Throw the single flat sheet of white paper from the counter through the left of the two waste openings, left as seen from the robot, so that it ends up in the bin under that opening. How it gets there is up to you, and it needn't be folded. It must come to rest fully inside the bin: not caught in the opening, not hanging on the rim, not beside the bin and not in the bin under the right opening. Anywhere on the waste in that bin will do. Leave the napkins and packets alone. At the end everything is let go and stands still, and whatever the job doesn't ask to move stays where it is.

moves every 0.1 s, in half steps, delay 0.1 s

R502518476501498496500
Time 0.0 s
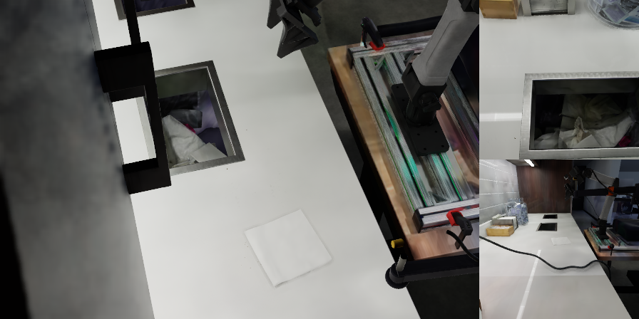C554 R518716471426566485480500598073

R504534450501494494500
R503534453501494494500
R504552451502496490492
R504558451505500489492
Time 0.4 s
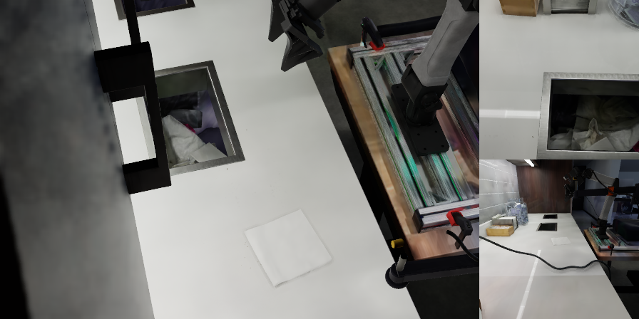C554 R519718463428566480474500597069

R502568443505500487500
R502574433505496487500
R497580435505498487495
R496582439508500485495
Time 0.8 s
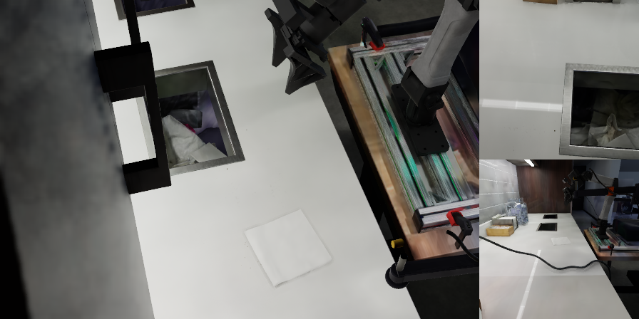C554 R521725452431569478469500595062

R497582437507500487495
R495582437507498487500
R496584439507498487500
R496586441507498487500
